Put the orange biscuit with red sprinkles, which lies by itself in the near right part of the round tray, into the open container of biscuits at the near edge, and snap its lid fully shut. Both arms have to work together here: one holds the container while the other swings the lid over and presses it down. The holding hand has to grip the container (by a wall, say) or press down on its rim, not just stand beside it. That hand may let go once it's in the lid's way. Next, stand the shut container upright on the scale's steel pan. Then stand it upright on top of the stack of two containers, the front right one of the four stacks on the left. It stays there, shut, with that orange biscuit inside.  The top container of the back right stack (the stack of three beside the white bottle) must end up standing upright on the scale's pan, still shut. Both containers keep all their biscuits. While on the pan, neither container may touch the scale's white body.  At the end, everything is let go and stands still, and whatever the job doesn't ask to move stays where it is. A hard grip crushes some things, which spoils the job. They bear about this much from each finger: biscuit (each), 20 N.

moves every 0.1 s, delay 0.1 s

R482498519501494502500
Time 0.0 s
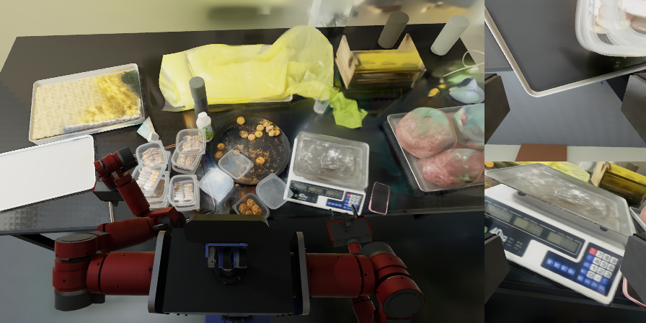C562 R595788351500538592596473511078e597756219 L377788354498600495600502501078e417759322

R464496537502488505500
R458492545504485505500
R458491545504485504500e556524563
R458492545503485504500e550519569
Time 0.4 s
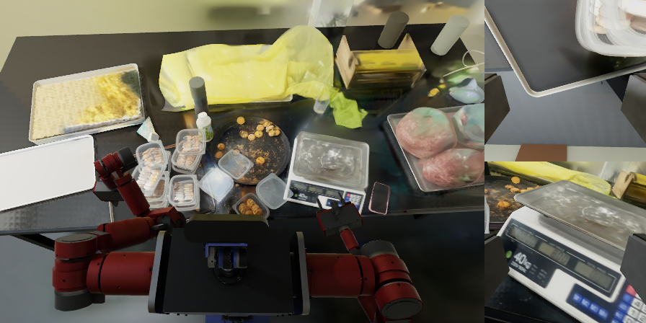C562 R581787365482535592595481526078e611765235 L377788354498600495600502501078e417759322

R459494545504484503500
R459495544504485505500
R459497543504486505500
R458500543496492500493
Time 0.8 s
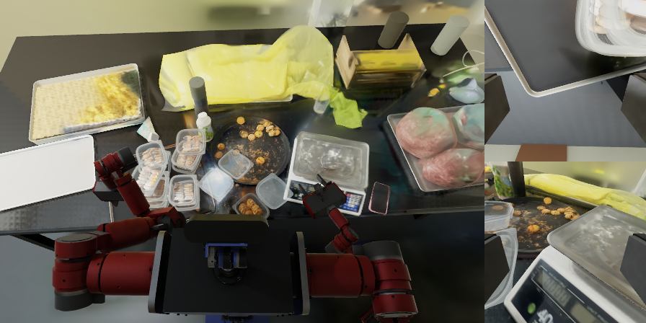C562 R562786383459529586588487546078e623771263 L377788354498600495600502501078e417759322

R457503543488499496493
R454500541487500494490
R452502540487500495492
R451503540487500495489
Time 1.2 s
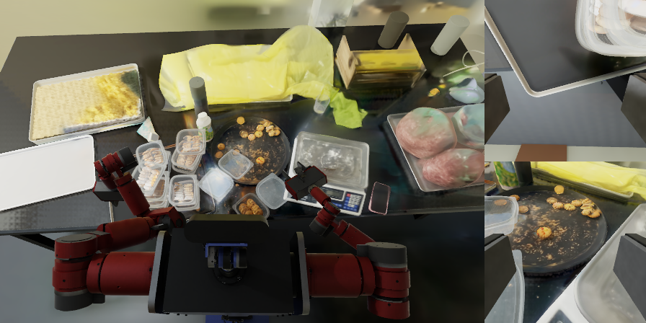C562 R544791400459547578586491550067e619771296 L377788354498600495600502501078e417759322

R451505539487501495491
R455510535487501496489
R460516530487501496491
R473525522492502498500
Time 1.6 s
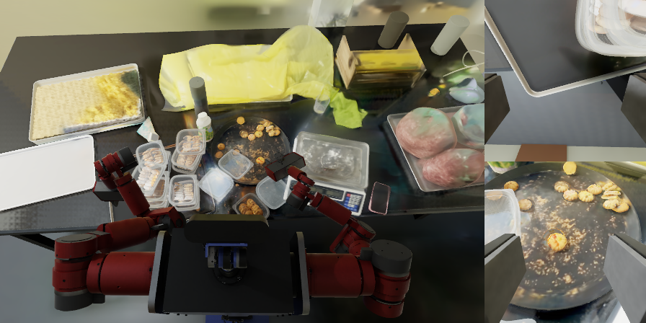C562 R526797414465566566587496550053e601765321 L377788354498600495600502501078e417759322

R483531514496502500500
R492540506496502500500
R496541504496502500500
R499525501497501500500
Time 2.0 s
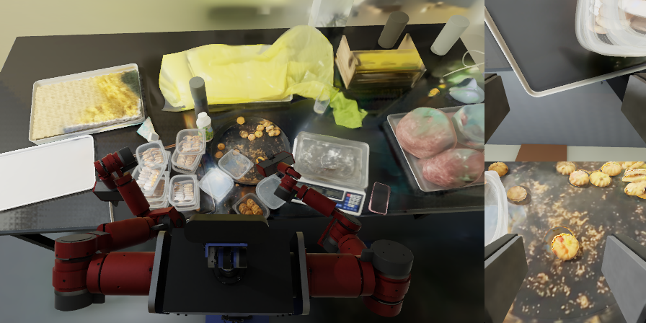C562 R520811420467571562588499547051e590763326 L377788354498600495600502501078e417759322

R499506499
hold
hold
R497508506
R494516513
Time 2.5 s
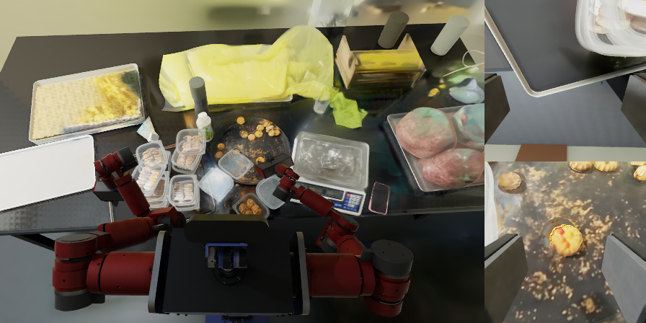C562 R520815421467572561588500547051e587763326 L377788354498600495600502501078e417759322

R493516514
R493513512
R493511510
R494510509
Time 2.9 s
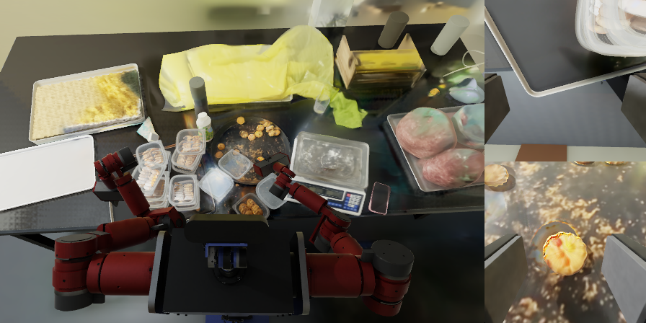C562 R517822426467572561588500547051e579760328 L377788354498600495600502501078e417759322

R495509509
R495509509
R496504505
R497500501e499497503
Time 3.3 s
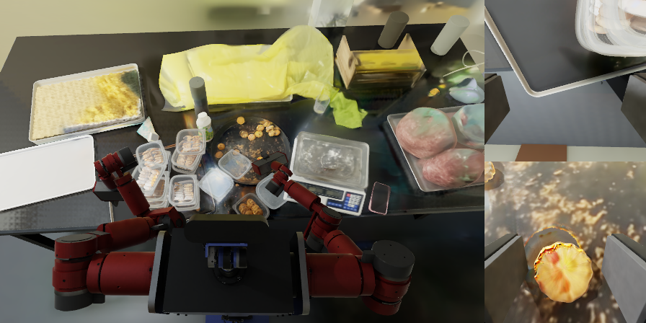C562 R516826430467572561588500547051e571756329 L377788354498600495600502501078e417759322

hold
R502500501
hold
hold
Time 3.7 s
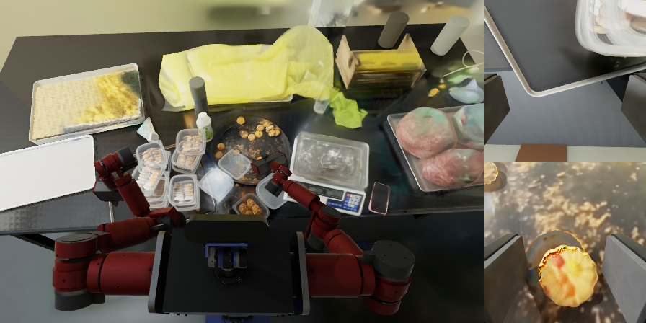C562 R515826430467572561588500547051e571755330 L377788354498600495600502501078e417759322

hold
hold
R501501500
R502501500
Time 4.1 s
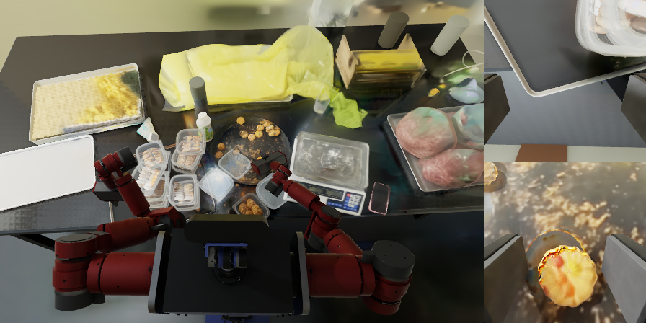C562 R515826430467572561588500547051e571755330 L377788354498600495600502501078e417759322

R502501499
hold
R501502500
R500502500
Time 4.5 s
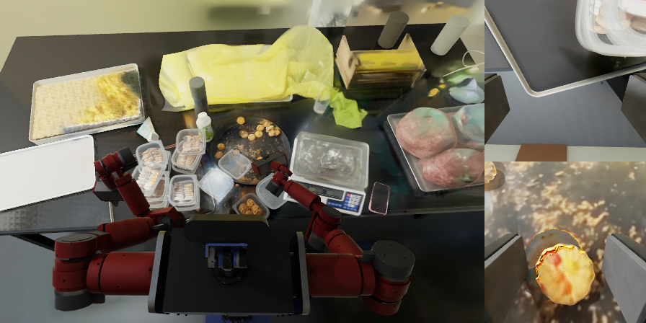C562 R516826430467572561588500547051e571756330 L377788354498600495600502501078e417759322

R500502500
R500502500e503498503
R499502500e503497503
R502503500
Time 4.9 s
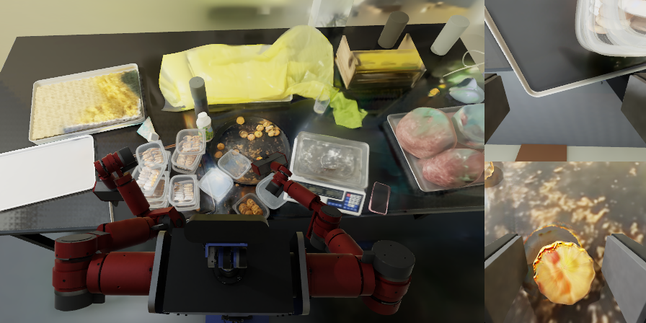C562 R515827430467572561588500547051e571755330 L377788354498600495600502501078e417759322

R500500500
hold
R500500500
R500499501
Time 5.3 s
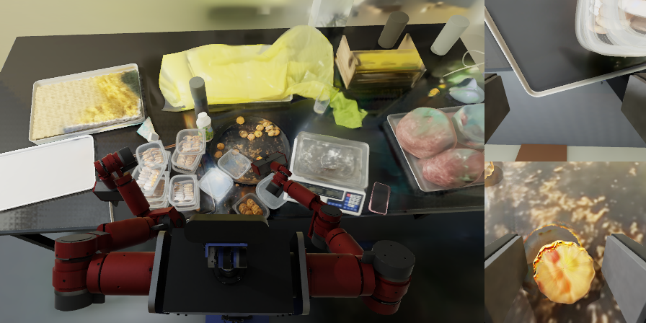C562 R515827430467572561588500547051e571755331 L377788354498600495600502501078e417759322

R500498500
R499498500
hold
hold
